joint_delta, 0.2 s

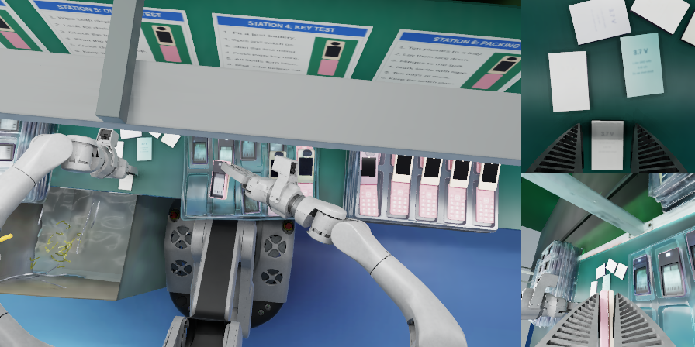R joints 19 -73 -127 -118 142 -17 0, 528 -28 200, 40 76 -51, 11 -59 -80, 16. L joints -16 50 126 -77 -145 56 37, 511 314 26, 2 0 -100, 0 -100 0, 61. Camera 346 -137 1328, 15 2 -99, 9 -100 0

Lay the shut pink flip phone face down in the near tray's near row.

R500500500500500500500484 L454510504479447523550502
